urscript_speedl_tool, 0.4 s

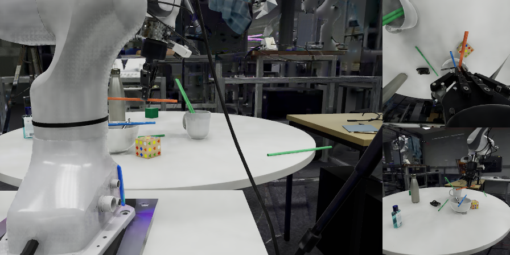R -140 90 952, -23 97 3, -10 1 -99, 8. Camera 262, 0 19 98, 100 0 0

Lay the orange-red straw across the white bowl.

speedl(in_tool([-0.126, -0.064, 0.075, -0.10, 0.01, -0.51]), a=5)
rq_move(232)
